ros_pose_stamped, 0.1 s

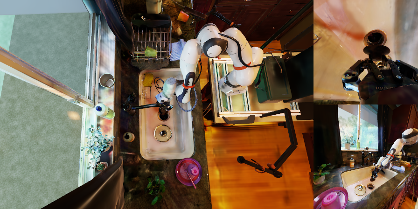R 517 194 -106, 12 41 -90, -93 35 4, 36. Camera 569 446 1233, 0 -22 -98, -100 0 0
pose: {position: {x: 0.5171, y: 0.1942, z: -0.1064}, orientation: {x: -0.551, y: 0.804, z: 0.140, w: 0.172}}
gripper: {position: 0.0363}

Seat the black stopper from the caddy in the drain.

pose: {position: {x: 0.5076, y: 0.2197, z: -0.1619}, orientation: {x: -0.616, y: 0.750, z: 0.163, w: 0.179}}
gripper: {position: 0.0000}
